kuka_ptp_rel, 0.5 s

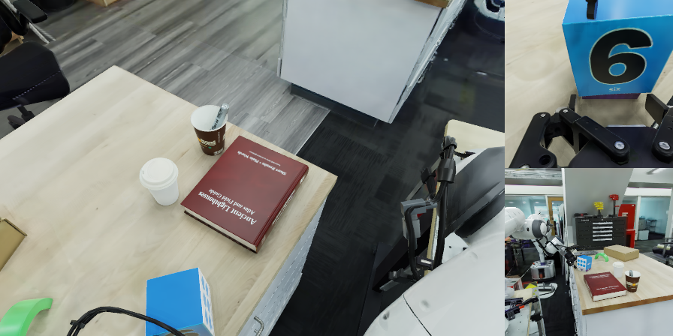R joints 60 73 -2 -52 -48 94 -49, 516 470 16, 48 -68 -56, -81 -58 1, 88. Camera 375 510 659, 24 -55 -80, -91 -40 0

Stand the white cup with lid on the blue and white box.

PTP_REL {A1 -0.12, A2 -0.68, A3 1.00, A4 -0.06, A5 1.09, A6 0.69, A7 -0.02}
